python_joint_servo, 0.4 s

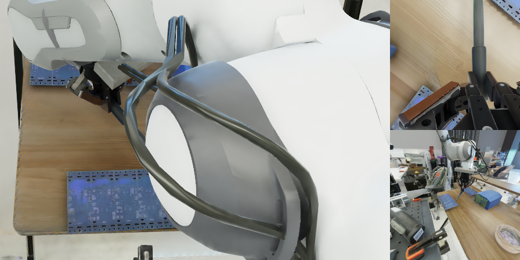R joints 14 56 6 -82 -12 125 -17, 616 196 55, -21 -14 -97, -66 75 4, 17. Camera 151 217 859, 45 -17 -87, -6 -98 17
arm.servo_j([0.243, 0.978, 0.100, -1.435, -0.205, 2.176, -0.289])
arm.gripper.move(0.017)

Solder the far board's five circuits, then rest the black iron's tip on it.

arm.servo_j([0.246, 1.003, 0.098, -1.490, -0.269, 2.336, -0.377])
arm.gripper.move(0.000)
